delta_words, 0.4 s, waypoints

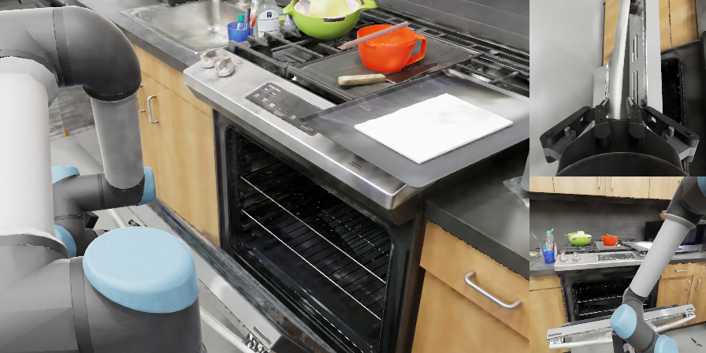R -284 879 1114, 41 58 70, 48 -80 38, 34. Camera 649, 0 52 85, 100 0 0

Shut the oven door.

R right 26 up 30 away 23 tipnear 1 cw 1 tipleft 3 close 1
